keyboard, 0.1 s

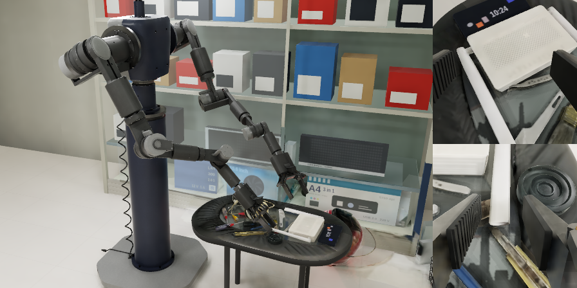R 214 909 1541, 64 69 -34, -46 -1 -89, 35. L 342 832 1651, 40 69 -61, -84 0 -55, 75. Camera 947, 0 34 94, 100 0 0

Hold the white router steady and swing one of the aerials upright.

R> f2 z2
